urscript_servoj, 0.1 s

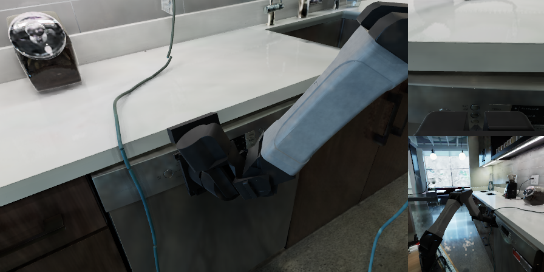R joints 21 140 83 28 42 20, 568 105 -113, 84 -39 -37, -42 -91 1, 0. Camera 255 433 298, 52 -65 -56, -81 -58 -8
servoj([0.3593, 2.4439, 1.4419, 0.4897, 0.7260, 0.3414])
rq_move(255)

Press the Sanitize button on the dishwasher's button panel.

servoj([0.3533, 2.4588, 1.4580, 0.4977, 0.7215, 0.3346])
